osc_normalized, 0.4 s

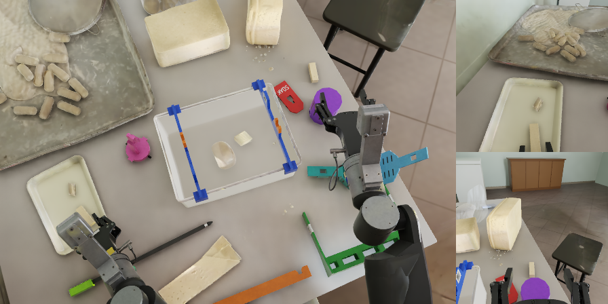R 455 -325 172, 93 -29 -23, -30 -95 0, 70. L 441 230 34, 79 26 -56, 31 -95 0, 28. Camera 181 27 968, 30 -12 -94, -38 -93 0

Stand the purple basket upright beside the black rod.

[0.002, -0.004, -0.273, 0.061, 0.203, -0.005, -1.00, 0.003, 0.003, 0.002, 0.002, -0.001, 0.000, 0.23]
